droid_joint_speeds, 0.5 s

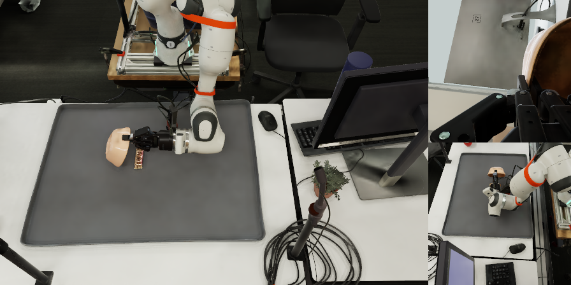R joints 41 56 -25 -107 -65 93 63, 542 -120 116, 5 -99 13, -5 -14 -99, 4. Camera 1310 198 1160, -58 0 -81, -1 100 0

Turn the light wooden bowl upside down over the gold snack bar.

[-0.01, 0.01, 0.01, 0.02, 0.00, -0.02, 0.00, 1.00]
